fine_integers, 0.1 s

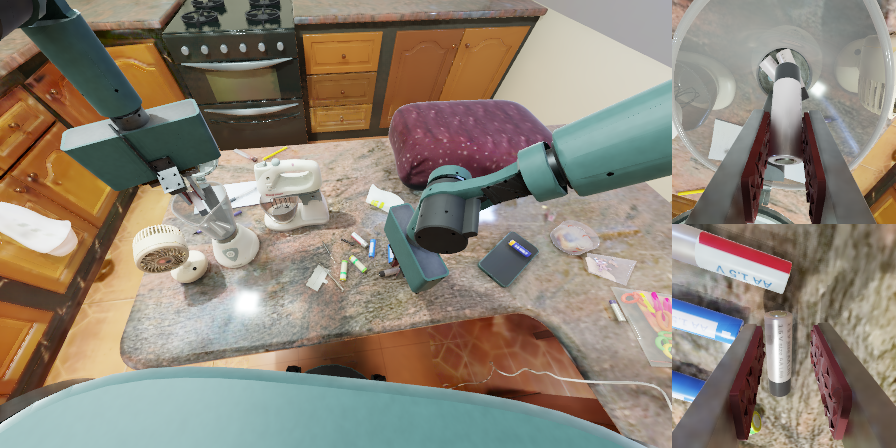R 425 -121 30, 0 0 -100, -94 -35 0, 20. L 457 284 209, 1 -1 -100, -56 83 -1, 14. Base. Head 5 57. Camera 211 7 523, 55 4 -84, 9 -100 1
42525,-12052,3043,-25775,17956,-11,2037,45681,28411,20949,-9133,29970,-130,1362,0,0,0,818,9982

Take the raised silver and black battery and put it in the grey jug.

42527,-12070,2175,-25775,17954,-14,1994,45701,28549,18138,-9194,30012,-35,0,0,0,-3,818,9973
